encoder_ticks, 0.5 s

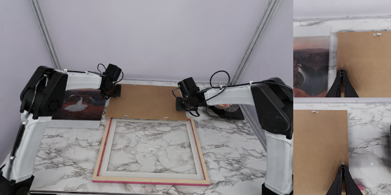R joints 32 119 78 -14 18 24, 462 -181 53, 64 3 -77, 2 -100 -1, 7. L joints -25 133 101 -22 -16 -19, 544 196 51, 64 1 -77, 0 -100 -2, 7. Camera -167 24 640, 76 -2 -65, 1 -100 4
2409,3398,2933,1894,2251,2326,7,1766,3564,3196,1799,1862,1828,7

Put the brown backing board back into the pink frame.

2488,3214,2689,1987,2330,2382,0,1685,3369,2922,1914,1792,1781,0
